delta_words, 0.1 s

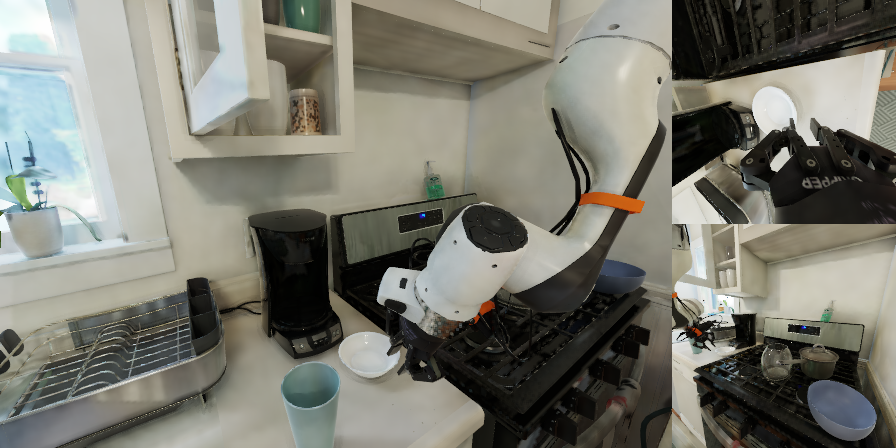R 104 373 444, -21 87 45, 37 49 -79, 32. Camera 453, -1 22 97, 100 4 0

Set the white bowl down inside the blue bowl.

R left 8 away 4 tipaway 0 open 1
